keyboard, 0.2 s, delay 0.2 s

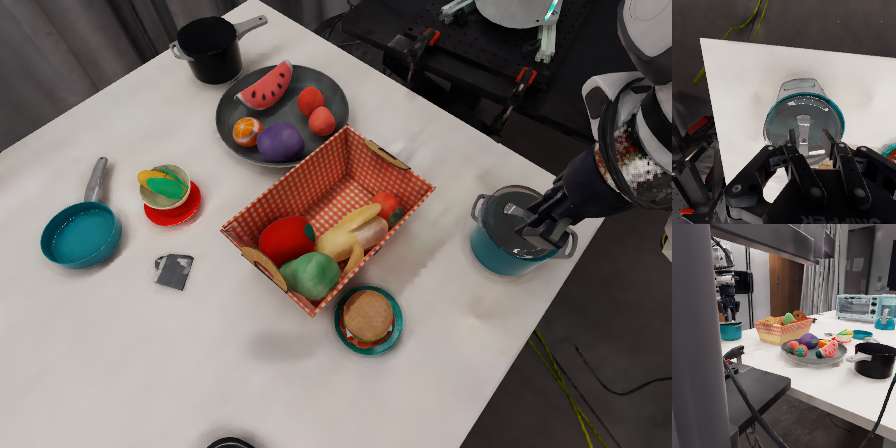R 268 446 230, -8 99 15, -60 7 -80, 40. Camera 550, 0 89 45, 100 0 0

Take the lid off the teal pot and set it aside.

> x40
